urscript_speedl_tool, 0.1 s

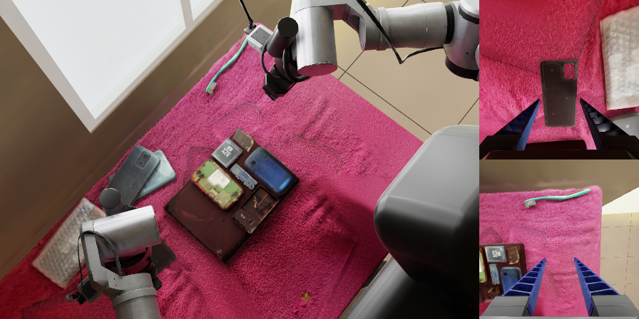R 81 1088 512, -19 97 18, 67 -1 74, 59. L -226 1165 130, -13 99 -11, -66 0 75, 86. Camera 1183, -1 95 30, 100 1 0

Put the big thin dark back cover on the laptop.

speedl(in_tool([0.000, 0.000, 0.000, 0.00, 0.00, 0.00]), a=5) # right
rq_move(113) # right
speedl(in_tool([-0.004, -0.001, 0.012, 0.00, 0.00, 0.00]), a=5) # left
rq_move(41) # left
